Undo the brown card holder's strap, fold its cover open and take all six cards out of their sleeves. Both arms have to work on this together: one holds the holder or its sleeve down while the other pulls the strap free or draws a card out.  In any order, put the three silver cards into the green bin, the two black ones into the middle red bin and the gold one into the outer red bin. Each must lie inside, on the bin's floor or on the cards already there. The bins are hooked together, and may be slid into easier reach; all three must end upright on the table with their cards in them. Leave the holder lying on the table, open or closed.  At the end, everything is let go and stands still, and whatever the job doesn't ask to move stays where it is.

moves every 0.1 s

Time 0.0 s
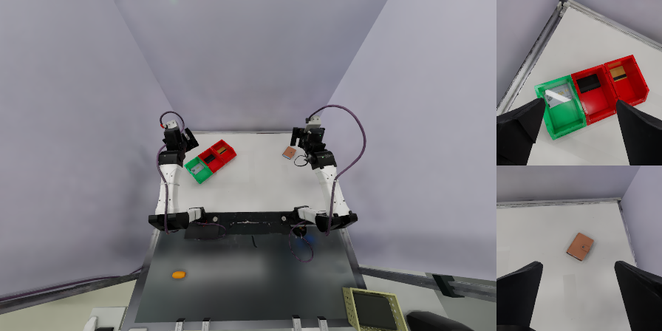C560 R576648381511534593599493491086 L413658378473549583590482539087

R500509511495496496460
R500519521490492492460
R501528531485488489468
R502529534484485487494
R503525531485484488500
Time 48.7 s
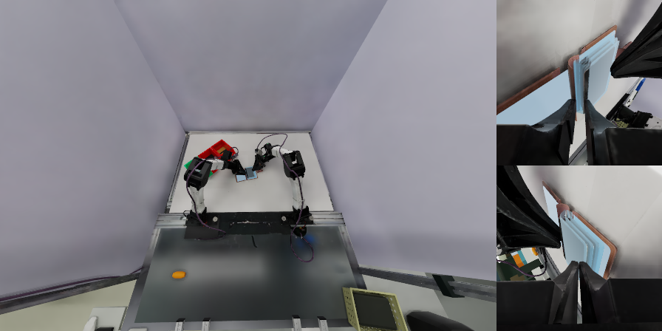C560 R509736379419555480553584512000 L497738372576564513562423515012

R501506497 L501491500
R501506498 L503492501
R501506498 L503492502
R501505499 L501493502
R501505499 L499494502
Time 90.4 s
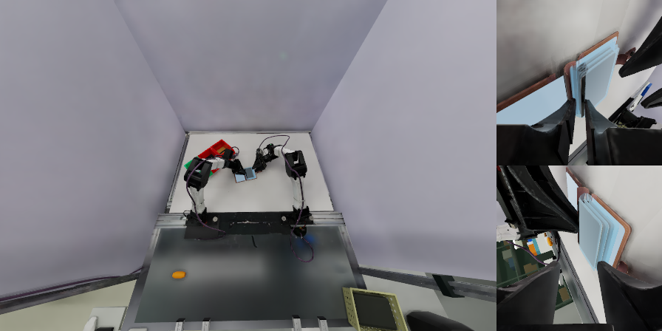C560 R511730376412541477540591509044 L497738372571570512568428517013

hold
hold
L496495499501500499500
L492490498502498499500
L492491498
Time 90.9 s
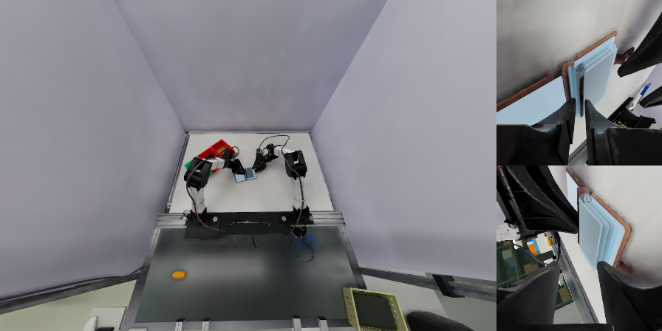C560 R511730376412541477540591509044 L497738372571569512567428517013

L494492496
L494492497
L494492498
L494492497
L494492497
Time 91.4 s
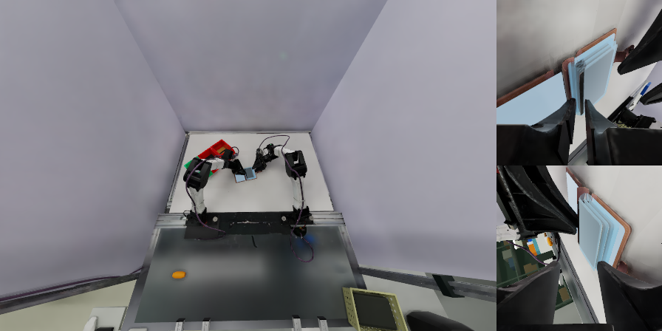C560 R511730376412541477540591509044 L497737371571569513567428517013

L495493498
L496496501
L498501500
L499503499
L499503499
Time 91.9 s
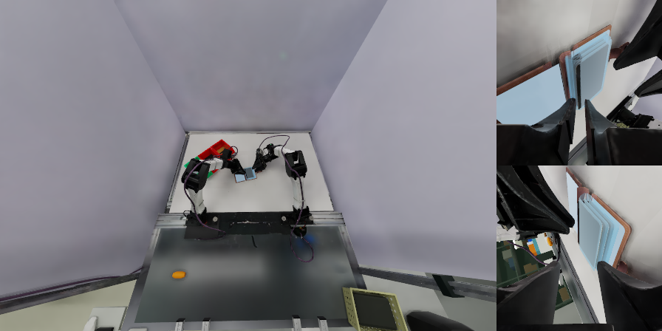C560 R511730376412541477540591509044 L496735371572568515566427516013

L500502500
L500502500
L500502500
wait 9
L501504500499500501500
L503507500498501501500
L504509501
L504509501
L504503502
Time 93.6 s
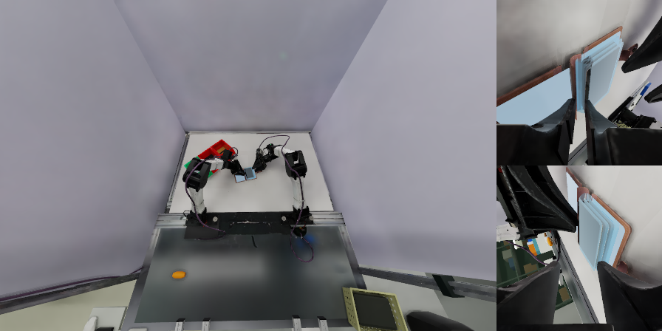C560 R511730376412541477540591509044 L495738370571569513567428518013

L504499503
L504498504
L504498503
L504498503
L503498503
L502499502
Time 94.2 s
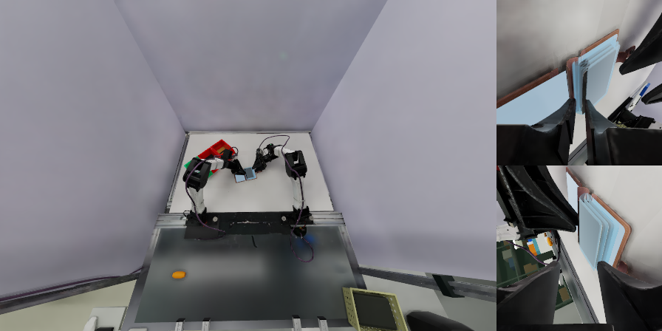C560 R511730376412541477540591509044 L496738371571569513567428518013

hold
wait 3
L503502500
L505503501499501501500
L504503501
L502501501
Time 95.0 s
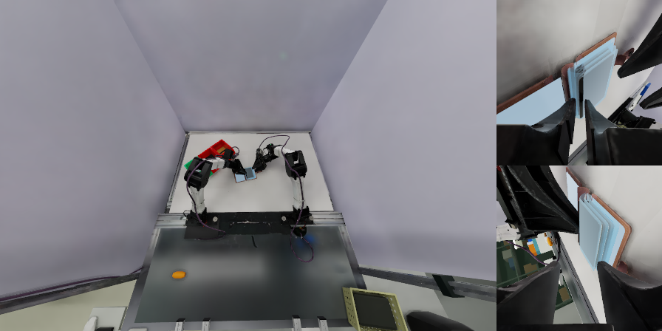C560 R511730376412541477540591509044 L497738372571569512567428517013

hold
hold
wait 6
L499501500500500500495
L499501500500500500495
L499501499500500500495
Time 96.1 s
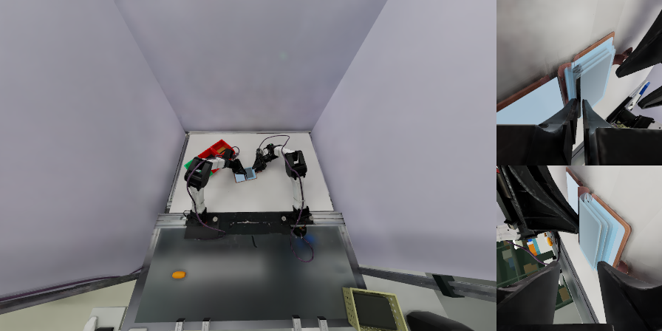C560 R511730376412541477540591509044 L498738372572569512567428517007

L499502499500500501495
L499502499500500501495
L498502499500500501495
L498502499500500501506
L498502499
L499502499
L499502499
L499502499
L499502499
L499502499
L499502499
L499501499
L499499499
L499497499
L499495499
L499493499
L500492499
L500493499
L500493500502500496500
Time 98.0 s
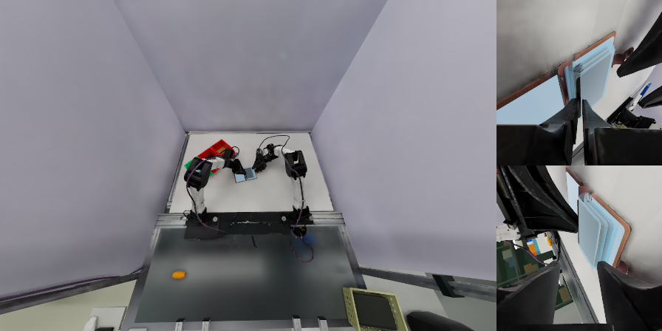C560 R511730376412541477540591509044 L497738372571570512568428517006

L501493501502500491500
L501494499503500487500
L502494498503501484500
L503494498503501482500
L503493499503501482500
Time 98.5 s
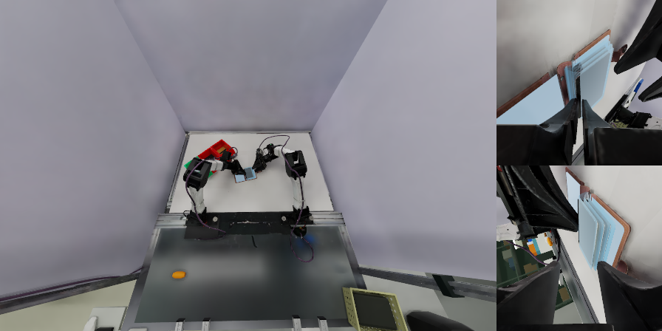C560 R511730376412541477540591509044 L497738372578561516560421514006

L504493499503501481500
L504493499503502481500
L505493499502503484500
L505493499501503488500
L505493499500503491500
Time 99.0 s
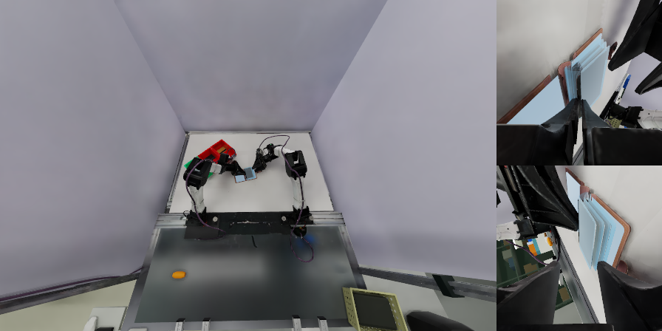C560 R511730376412541477540591509044 L497738372584551518549414512005

L504493499500502493500
L504493499500502493500
L504493499500502493500
L503493499500503494500
L502493499500502495500
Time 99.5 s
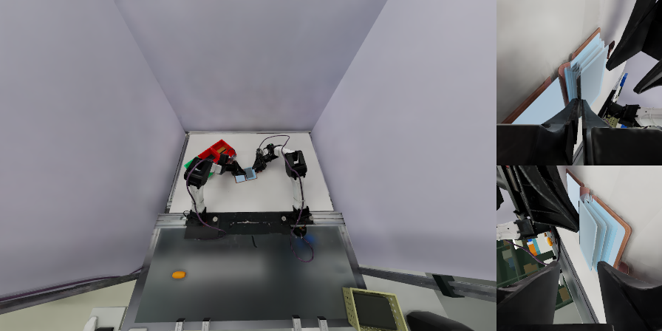C560 R511730376412541477540591509044 L497738372586548517546412512004

L502494499500502496500
L502495500
L501496501
L500498501
L500499502501500500506
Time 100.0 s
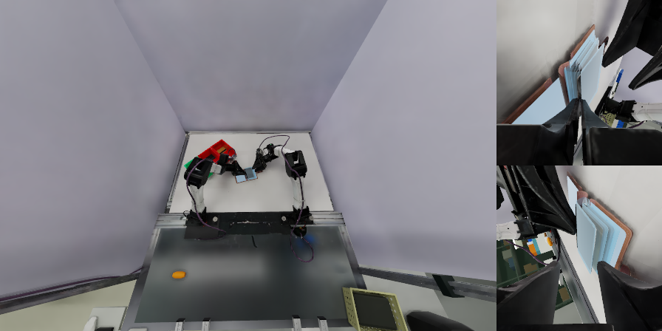C560 R511730376412541477540591509044 L498736371588545515544411512004

hold
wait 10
L500501501
L500503501
L500504501499499505500
L500503501498499509500
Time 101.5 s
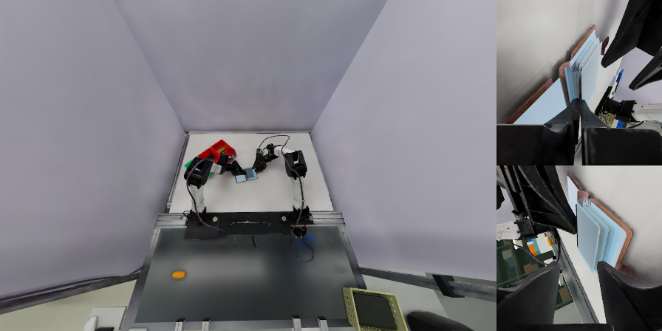C560 R511730376412541477540591509044 L498737371588546515544411512002

L500503501497500513500
L499503499497500516500
L498503497497500517500
L498503494497500518500
L497502493497500519500
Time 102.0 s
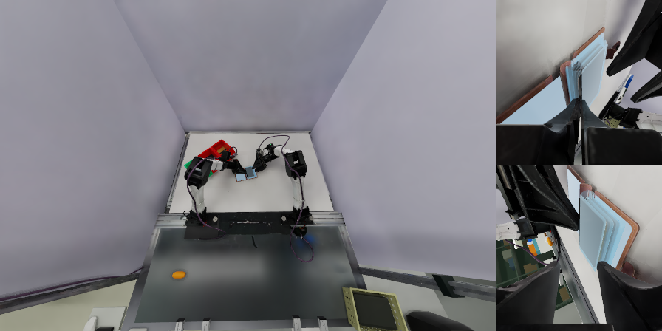C560 R511730376412541477540591509044 L498737374581557514555418515002

L497502493497500519500
L496502492497500520500
L495502492496499520500
L494502492497499516500
L494502491498499512500
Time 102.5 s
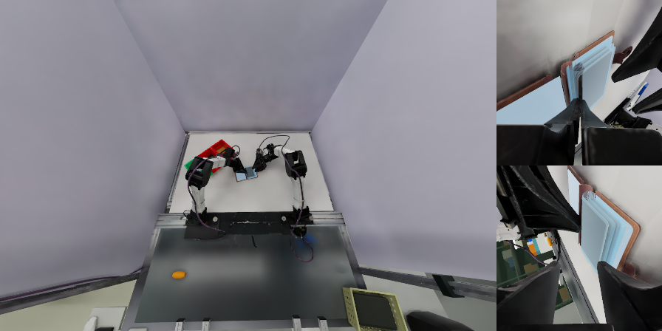C560 R511730376412541477540591509044 L499738374571570511567428518002

L494501491499500509500
L494500492499500507500
L494500492499500506500
L495500492500500506500
L495500493500500505500
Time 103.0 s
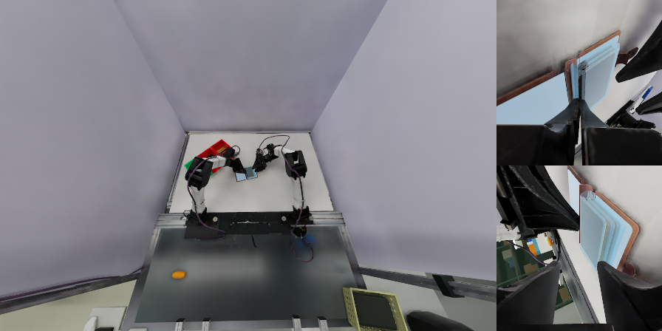C560 R511730376412541477540591509044 L498738373567573512571432519002

L497500494500501503500
L498501495
L499502496499501500506
L500501497
L500501497
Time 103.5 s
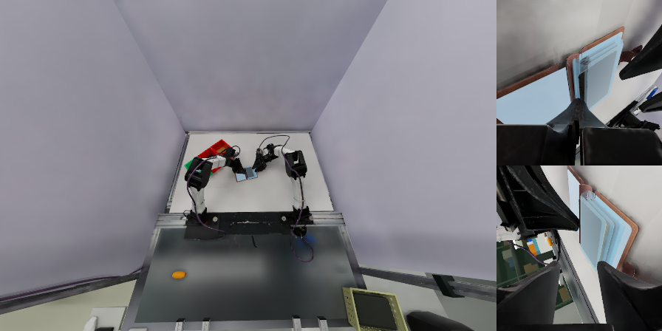C560 R511730376412541477540591509044 L497738372565575511573434518000

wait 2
L502499501
L502498501
L502498502
L502498502
L502498502
L502498502
L502498501
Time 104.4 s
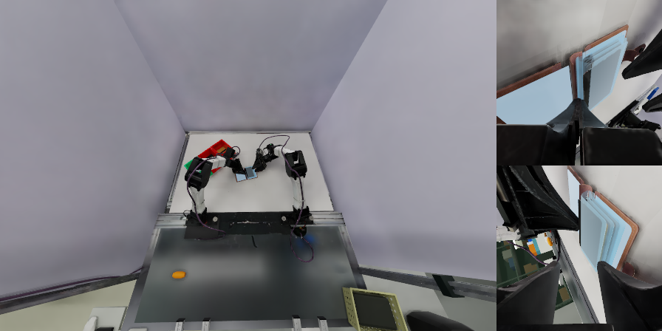C560 R511730376412541477540591509044 L497738372565575511573434518000

L502499501
L502499500
L501499500
hold
hold
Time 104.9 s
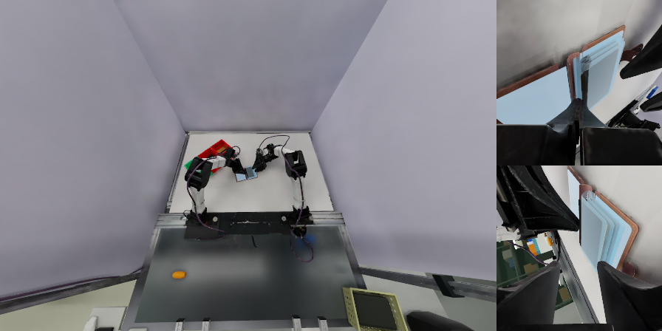C560 R511730376412541477540591509044 L497738372566574511572433518000

hold
hold
L500500500500500500514
L500500500500500500511
L500500500500500500509
hold
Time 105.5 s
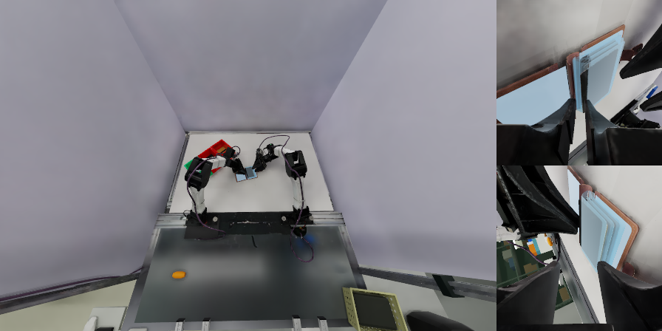C560 R511730376412541477540591509044 L497738372566574511572433518012

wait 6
L502501501
L504502501
L504502501
L503502502
L502502502
L501503502
L501503502
L500503502
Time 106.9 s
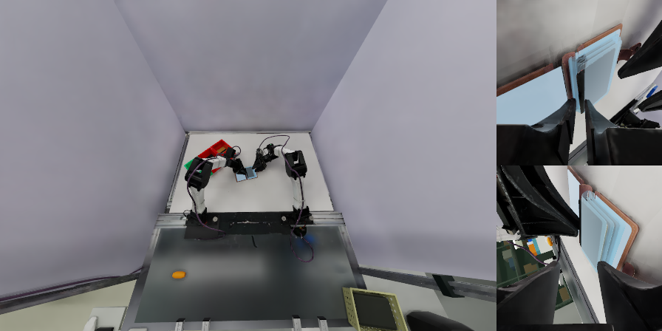C560 R511730376412541477540591509044 L498738372566574511572433517012

L500503502
L500503502
L500503502
L500503502
L500502502
L500502501
hold
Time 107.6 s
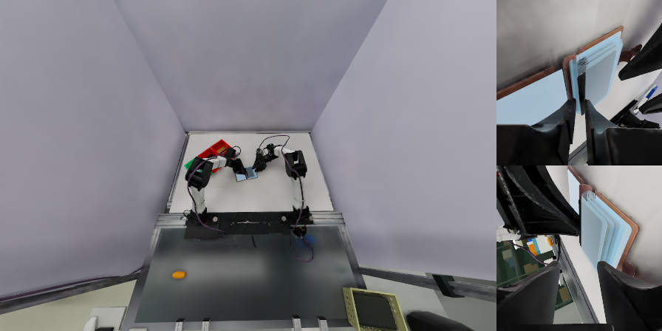C560 R511730376412541477540591509044 L498738372566574511572433517012

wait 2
L500500501500500501495
L500500501500500501495
L500500500500500501495
L499501498499500501495
L498502498
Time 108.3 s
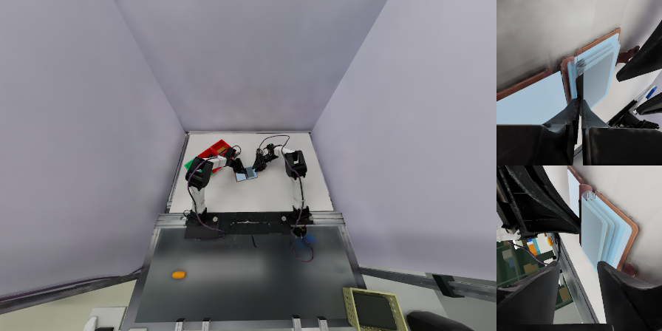C560 R511730376412541477540591509044 L498738373567574511572433517003

L498502498
L498502498
L498502498
L499502498499500501506
L499502498
L499502498
L499502498
L499501498
L499502498
L499501499
L499501499
L499501499
L499502499
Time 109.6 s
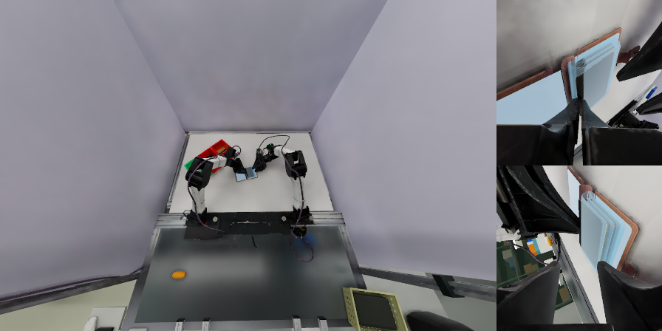C560 R511730376412541477540591509044 L498738372566574511572433518003

L499501499
L499501499
L499501499
L499501499
L499501499
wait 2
L500500499
L500498500
L500498500501500496500
L500498500502500492500
L500498499503500488500
L501497498504501485500
L501496497504501483500
L501495498504501483500
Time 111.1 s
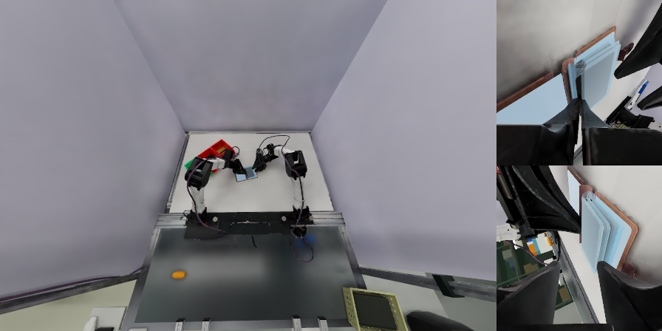C560 R511730376412541477540591509044 L498738372574566513564425515003

L501494498504501483500
L501494498504501483500
L502493498504501482500
L503492499504501481500
L503492500504502485500
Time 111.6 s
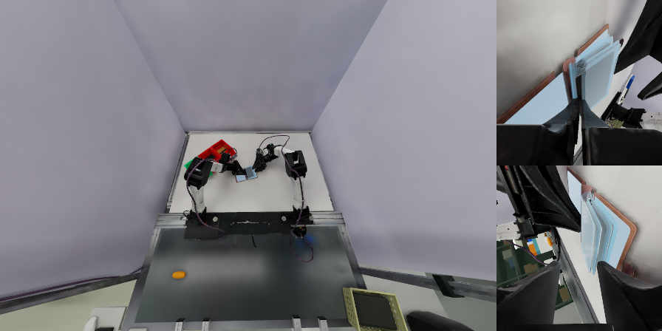C560 R511730376412541477540591509044 L498739372583553516552415513003

L503491500503502488500
L503491500502502492500
L503491500502502493500
L502492499502502494500
L502492499502502494500
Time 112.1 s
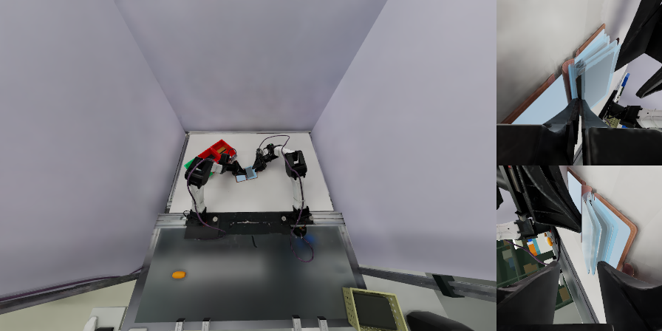C560 R511730376412541477540591509044 L498739372585550516548413512003

L502492500502501495500
L501492501502501496500
L501493502502501497500
L500494503502500498500
L500496503
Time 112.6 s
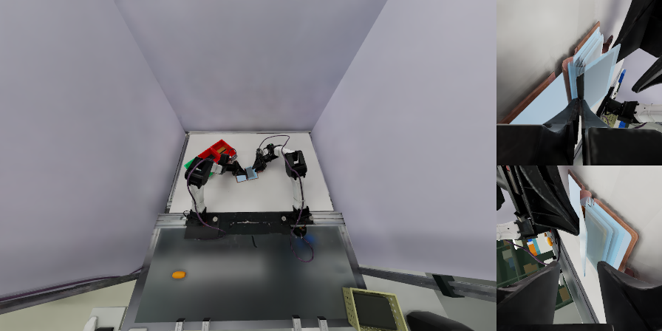C560 R511730376412541477540591509044 L499737371587546515545411511003

L500497503
L500498502
L499499502
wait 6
R495501500
R490501499
R488501499500499500500
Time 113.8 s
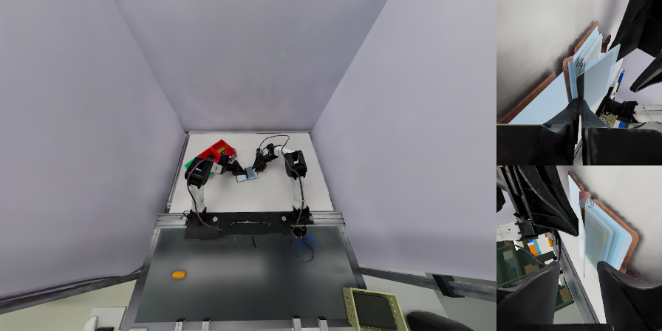C560 R510730377412541477540591508044 L499737371588546515544411511003

R489502498
R488502497
R488502498
R488503498
R488503498
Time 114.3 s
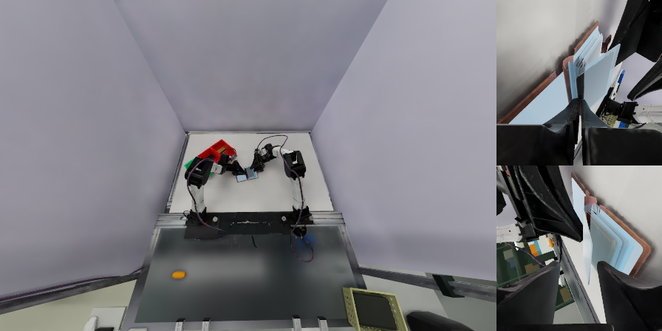C560 R507730376412541476540591508044 L499737372588546516545411511003

R489503497
R492502499
R494502499
R496501500
R497501499
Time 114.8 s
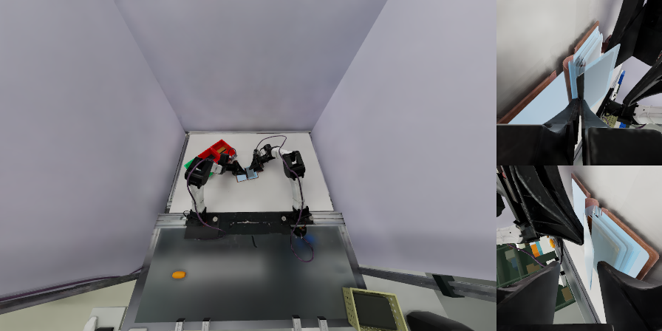C560 R506731375412541476540591507044 L499737372587546516545411510003

R497501499
R497501499
R497501499
R498500500
hold
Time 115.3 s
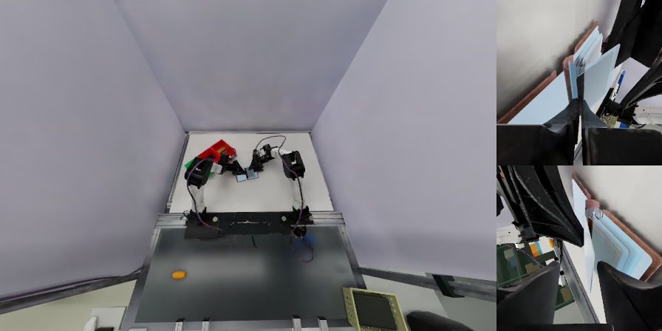C560 R505731375412541475540591508044 L499737372587546516545411510003

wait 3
R501502501
R501503501
R504511501501500497500
R506518501502500494500
R507524501502501492500
R508528501502501491500
R509530500502501491500 L502498500
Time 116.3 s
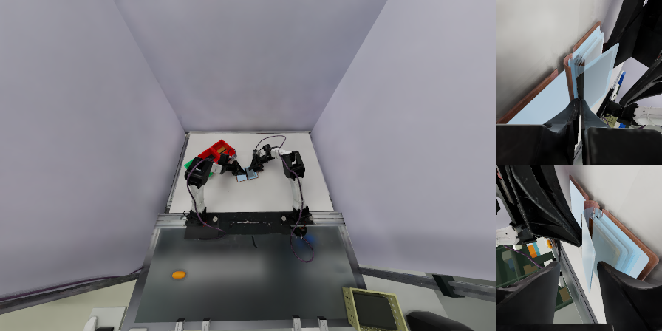C560 R505732375413542476541591509044 L498737372587547516545412512003

R509529500502500491500 L502498500
R509532499502500490500 L502498500
R510535499502500489500 L502498500
R511537500502501488500 L501498500
R512540500502501487500 L501498500
R513543500502501486500 L501498500
R513543499502501486500
R513543500502501486500
R513543499502501486500
R513543499502501486500
R513543499502501486500
R513543500502501486500
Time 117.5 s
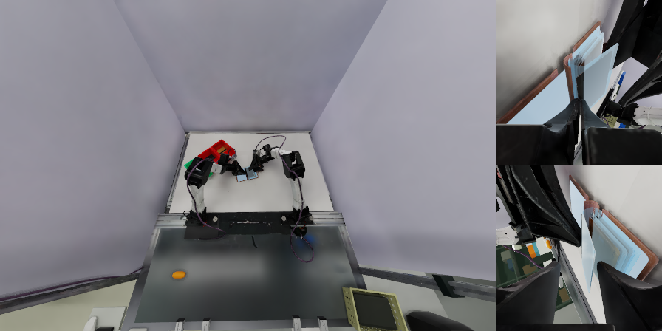C560 R505732375413542476541591509044 L498737372587547516545412511003

R513543500502501486500
R513543500502501486500
R513543499502501486500
R513543499502501486500
R513543499502501486500 L499499499501501499490
R513543500502501486500 L498500499
R513543500502501486500 L496500499
R513543500502501486500 L495500498
R513543500502501486500 L494501498
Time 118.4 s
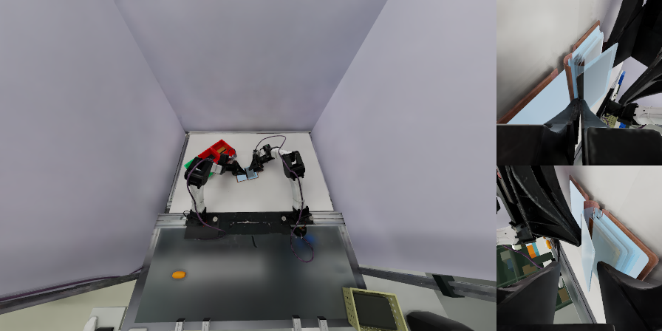C560 R505732375412542476541591509044 L498737372587546517545411511002

R513543500502501486500 L493501498
R513543500502501486500 L490501497
R513543500502501486500 L488501496
R513543500502501486500 L486502496
R513543500502501486500 L485502495
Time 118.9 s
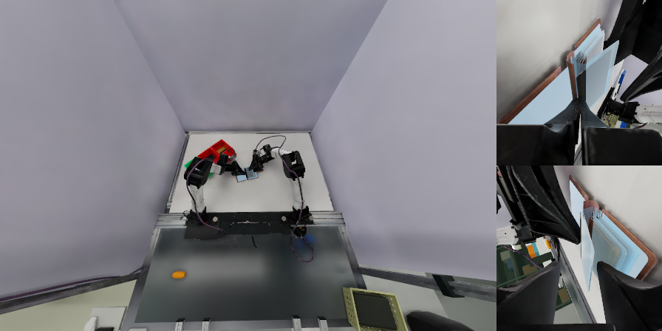C560 R505732375413542476541591509043 L497737371588545517544411510002

R513543500502501486500 L485501496
R513543500502501486500 L486501495
R513543499501501486500 L489500496
R513542500501501486500 L491500496
R513543500501501486500 L493500497
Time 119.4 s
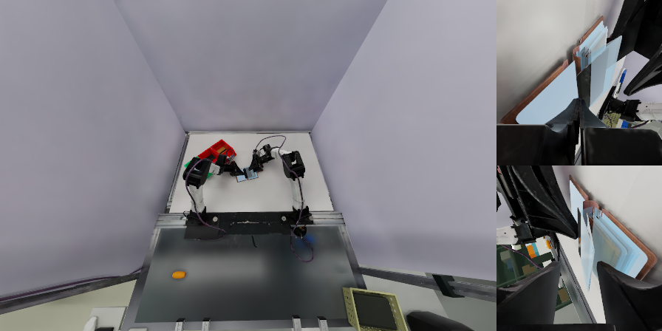C560 R505732375412542476541591510043 L495738371588545517544411509001

R513543499501501486500 L493500497
R513542500501501486500 L493500497
R513543499501501486500 L494500497
R513543499501501486500 L496500498
R513543499501501486500 L499501498
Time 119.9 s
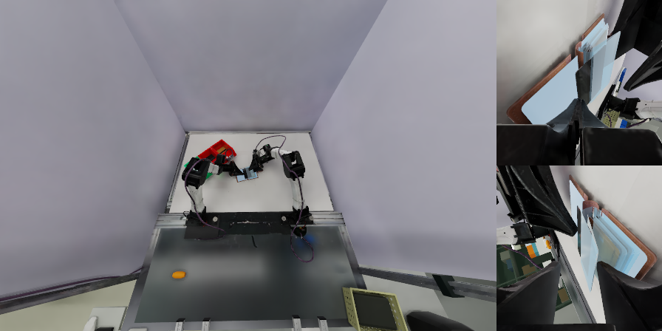C560 R505732375413542477541591510043 L493736371588544516544410509000

R513542499501501486500 L500502499
R513543499501501486500 L501508498498499502500
R513543499501501486500 L501510499498499503500
R513543499501501486500 L501510499498499503500
R513543499501501486500 L501510499498499503500
